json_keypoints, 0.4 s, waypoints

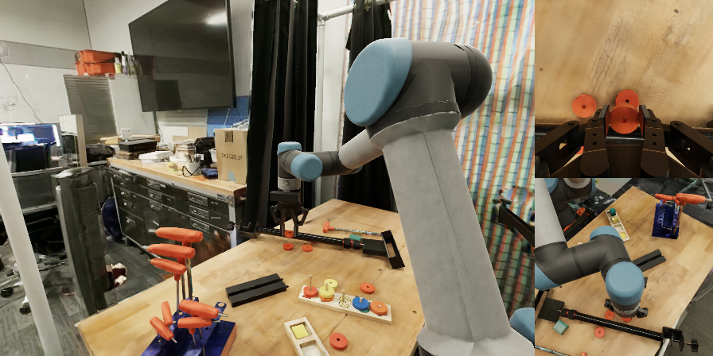R 619 -181 70, 0 0 -100, 89 46 0, 33. Camera 84 462 465, 68 -69 -24, -71 -70 -2
{"arm": {"points": [619.4, -181.3, 189.7, 595.6, -193.0, 69.7, 642.6, -168.7, 69.7]}}

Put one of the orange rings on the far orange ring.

{"arm": {"points": [622.6, -179.2, 190.5, 613.6, -183.4, 70.5, 631.4, -174.3, 70.5]}}
